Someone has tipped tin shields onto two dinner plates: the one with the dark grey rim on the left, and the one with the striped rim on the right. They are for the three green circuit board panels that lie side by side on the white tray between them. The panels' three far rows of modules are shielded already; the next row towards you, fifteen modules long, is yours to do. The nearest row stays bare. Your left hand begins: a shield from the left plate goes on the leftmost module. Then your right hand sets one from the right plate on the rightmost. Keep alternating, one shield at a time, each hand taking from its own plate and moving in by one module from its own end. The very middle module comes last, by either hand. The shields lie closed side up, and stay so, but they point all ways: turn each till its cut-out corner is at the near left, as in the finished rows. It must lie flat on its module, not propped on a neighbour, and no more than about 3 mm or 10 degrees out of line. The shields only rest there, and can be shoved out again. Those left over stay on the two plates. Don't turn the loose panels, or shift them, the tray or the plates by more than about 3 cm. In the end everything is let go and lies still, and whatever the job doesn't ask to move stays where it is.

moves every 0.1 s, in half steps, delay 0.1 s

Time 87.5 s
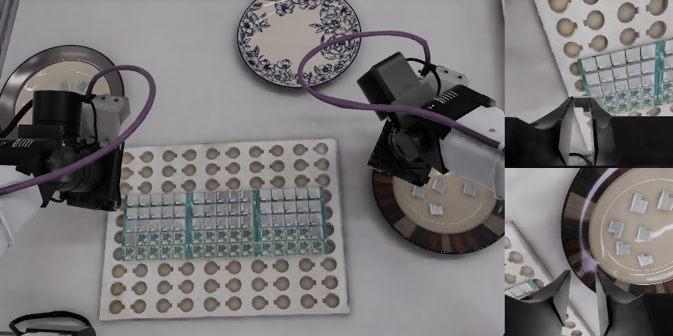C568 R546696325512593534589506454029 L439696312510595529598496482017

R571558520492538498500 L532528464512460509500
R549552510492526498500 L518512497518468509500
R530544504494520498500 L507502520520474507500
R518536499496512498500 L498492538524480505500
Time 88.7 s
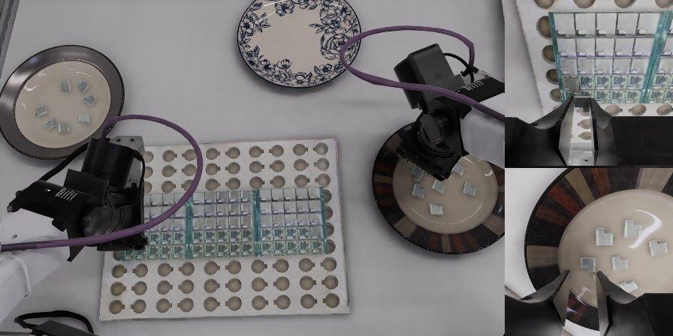C568 R557705329518594528578504437029 L445702302499595531600501501017

R504500502 L501494518508500500500
L500498508
hold
hold
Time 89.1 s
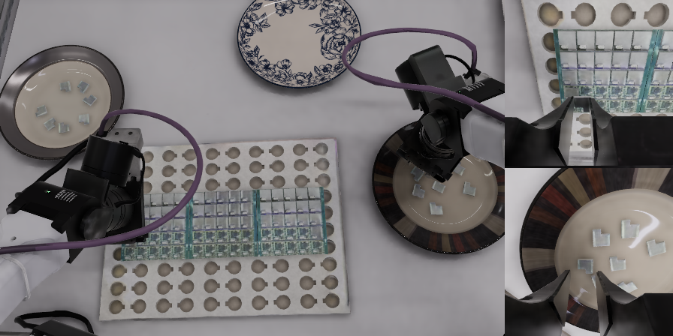C568 R558705329518594528577504437029 L445701304499594535600501502017

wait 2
R504506500 L502508496
R506512500 L504516496
R506516498 L506522494
R504518500500498498500 L506530492
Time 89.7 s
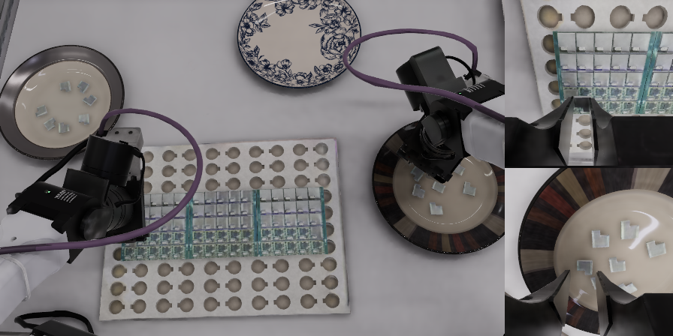C568 R558706329518594528577504436029 L445702304499593536600501502017

R502516502 L506530492
R500512502 L506528494
R502510500 L504522496
R502508500 L502518496
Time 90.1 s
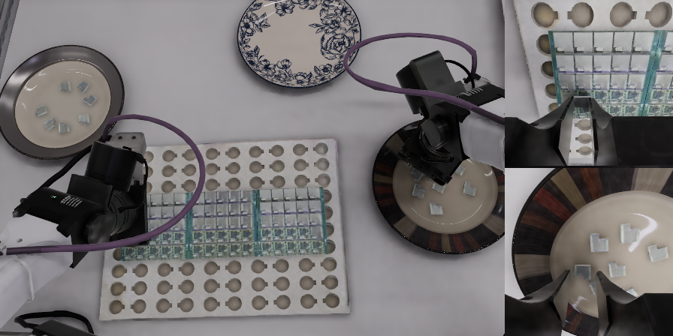C568 R558708329518594528577504436029 L445704304499593536600501501017

R502510500 L502516496
R502510500 L502514494
R502510500 L502514492
R502510498 L500514490
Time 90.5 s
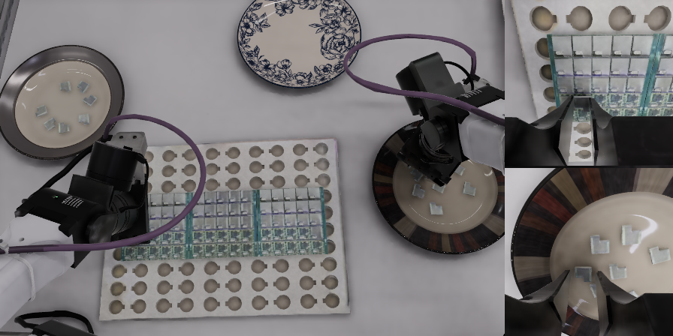C568 R558709329518594528577504436029 L446705305499593537600500501017

R502508498 L500512490
R502506498 L500512490
R502504500 L502506494
R502504500 L502504498
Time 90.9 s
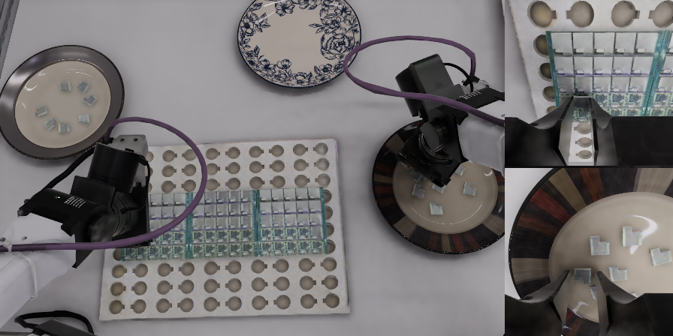C568 R558709329518594528577504436029 L445706303499594535600501501017

R502504498
hold
hold
hold
hold
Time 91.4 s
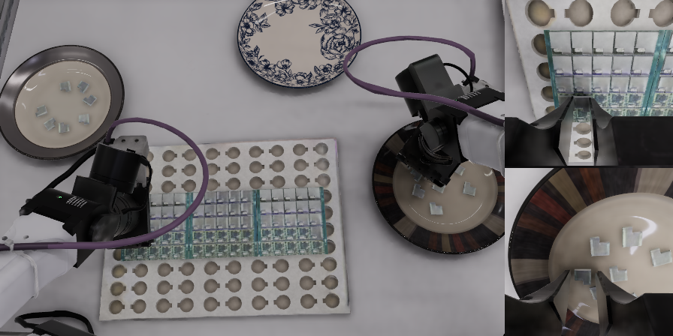C568 R558710329518594528577504437029 L446706303499594534600501501017

hold
hold
hold
hold
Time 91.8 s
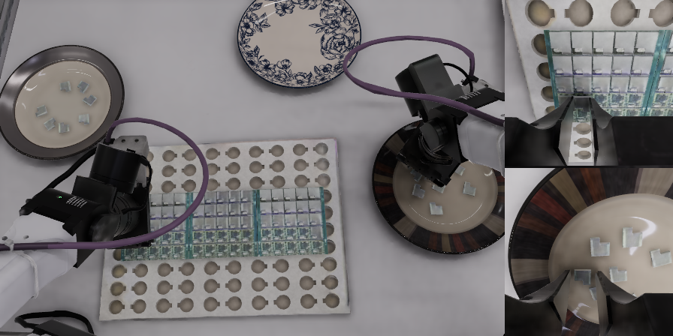C568 R558710329518594528578504437029 L446707303499594534600501501017

hold
L502500500
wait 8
R500500500500500500495 L500498500500500500514
R500498500502500500495 L500498500500500500505
R500498500500500500492
R498498502502500502492 L500498500500500500495
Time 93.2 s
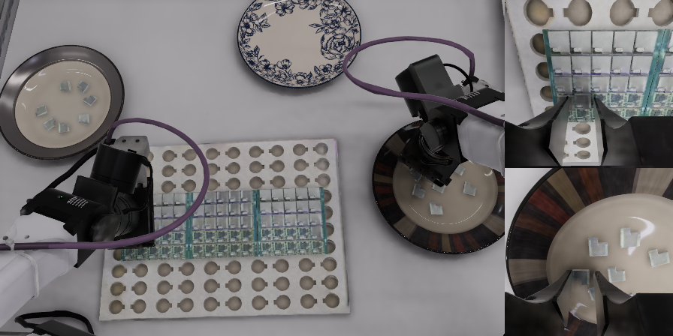C568 R559710328519594528578503437023 L446707303499594534600501501022

R496498504502500502492
R494498504502500504492
R494498504502500504492
R492498504502502504493
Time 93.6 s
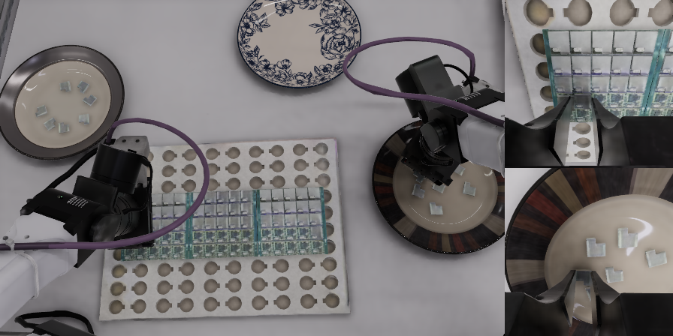C568 R559710328520594528578502437016 L446707303499594534600501501022

R492498504502502504495
R492498504502502504495
R494498504502500504506
R494498504
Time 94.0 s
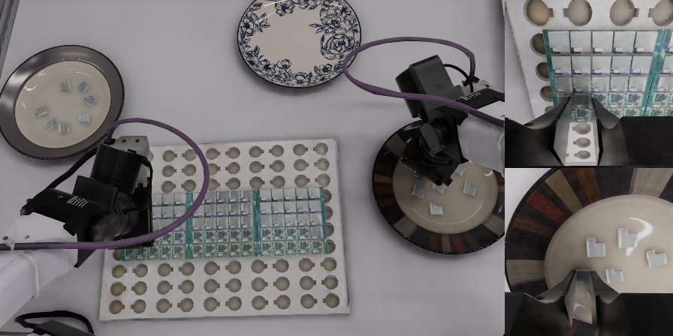C568 R559710328520594528578502437016 L446707303499594534600501501022

R494498504
R494498504
R494498504
R494498504
R494498504
R494498504
R494498504
R494498504
R494498504
R494498504
R494498504
R491476510508502508500 L505480512512500495500
R487456519514500509500 L507462520522500491500
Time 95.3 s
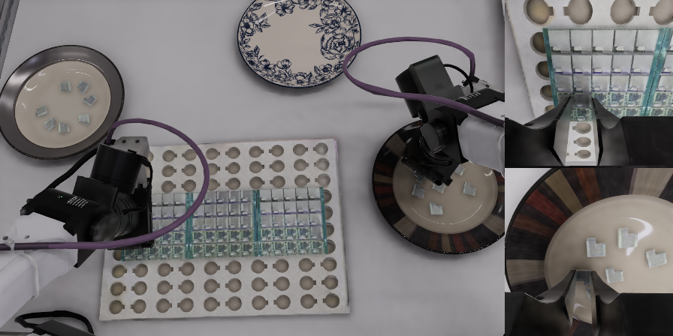C568 R559710328520594528578502437016 L446706303499594534600501501022

R485440521521500511500 L507456524524500491500
R481424525525500513500 L505460522522500491500
R465418516523492513500 L490470531512494495500
R448424505517486511500 L476472545506490498500
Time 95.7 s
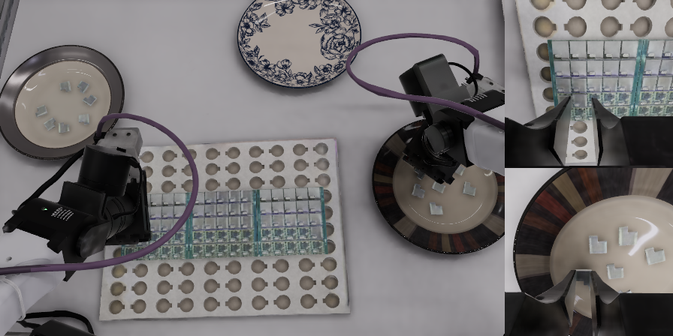C568 R559706329518593533578507438016 L447700306502589545600497501022

R423440482506472506500 L456470576498486500500
R400450461498462500500 L439476595490484502500
R383454446494452496500 L425492610480488503505
R373452442494446494500 L420504614476494503505
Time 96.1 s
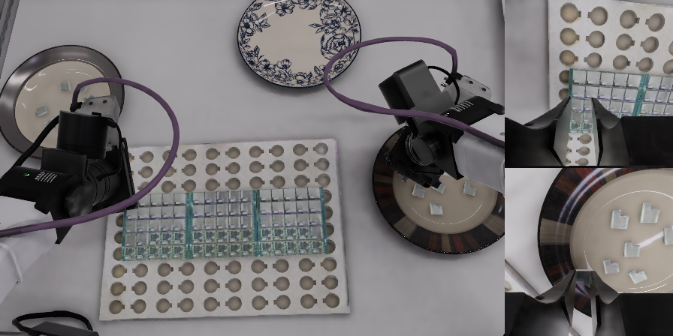C568 R547701324512593536587508451016 L439695321496590544599497515022

R371464438492444492500 L418516620478500501506
R375478434491442488500 L418526624480504499500
R381490436491446488500 L422534620486510497500
R387494442496450490500 L426540616488512497500
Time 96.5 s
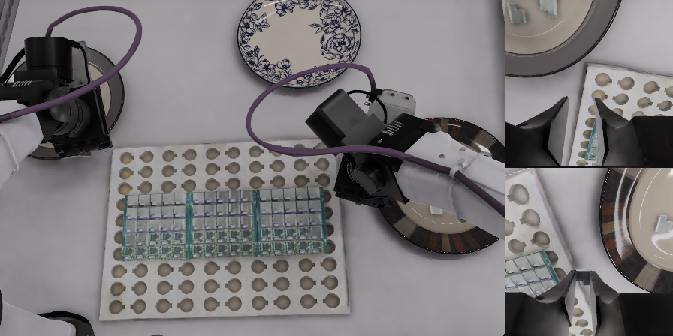C568 R529700315506594535597503475016 L427696339493593536598500520028

R400490455498458496500 L439540597492514496500
R412488466502464498500 L448540583494514496500
R439484481502476500500 L466534550496514496500
R456480492502484502500 L477528525496512496500
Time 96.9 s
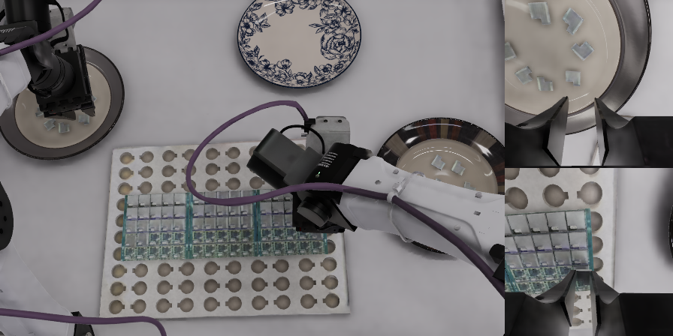C568 R515704306503594533600499496016 L418701357494594533599500517028

R472476503502492504500 L486520505496508496500
R478472507504494504500 L492514500496506496500
R480472507504496506500 L492512500498506496500
R480472507504496506500 L492514498498504496500
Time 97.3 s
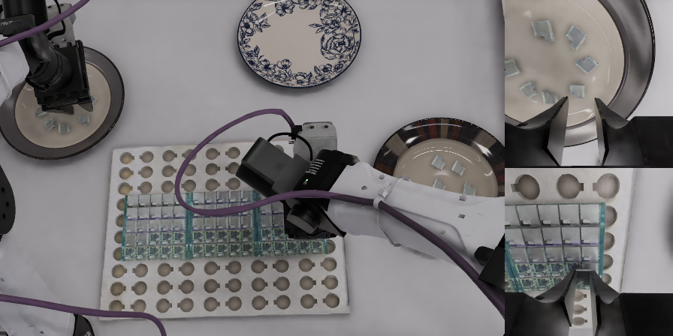C568 R513705305502595532600498499016 L417702359495594533599500515028

R480472507504496506500 L492516496496504496500
R480472507504496506500 L492516496496504496500
R482472507504496504500 L492514496
R486478503 L496508498
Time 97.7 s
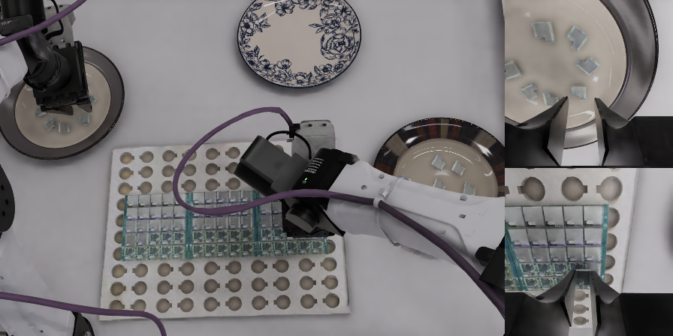C568 R512703306501594533600499500016 L416704359497595532599499514028

R496486500
R504494498 L502498502
R506496498
R504496500
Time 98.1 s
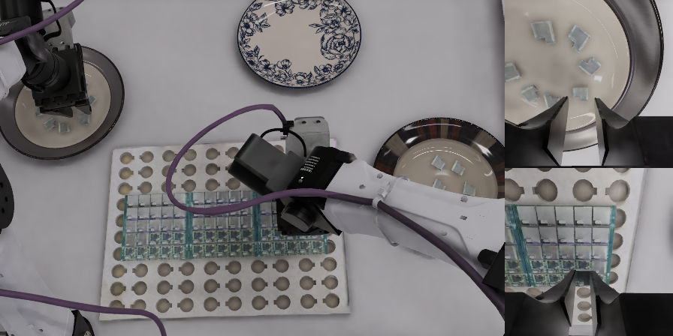C568 R510702306500594534600499502016 L415704359498595531599498512028

R502496502
R500496502
R500496502
R500496502
hold
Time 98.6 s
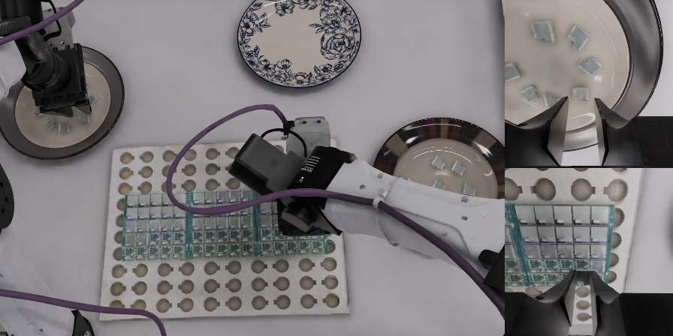C568 R510702306500594534600499502016 L415704359498595531599498512028

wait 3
R500510498498500502500 L498506502
R500518496 L496514502
R498524496 L496518502
R498532494500500504500 L496522502
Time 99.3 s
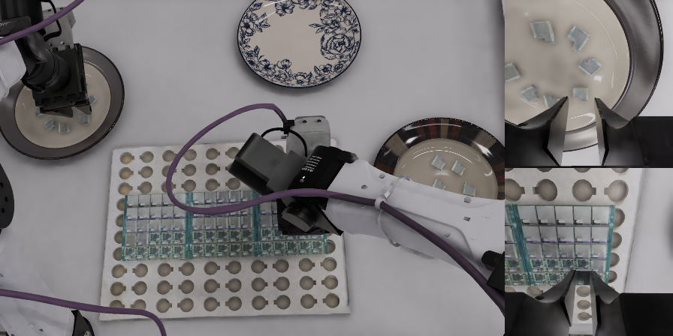C568 R510701306500594534600500502016 L415705359498595531599498512028

R500534494 L494520502
R498534494 L494518504
R496526496 L496518502
R494522496 L496518500
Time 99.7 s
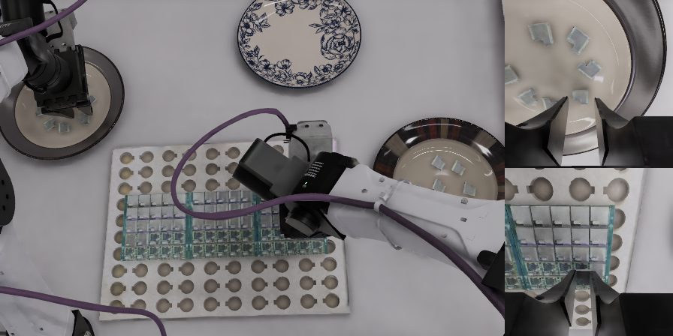C568 R510704306499594535600501502016 L415706359498595531599498512028

R498524494 L496520498
R500522492 L496522498
R500522492 L496524496
R502522492 L496526494
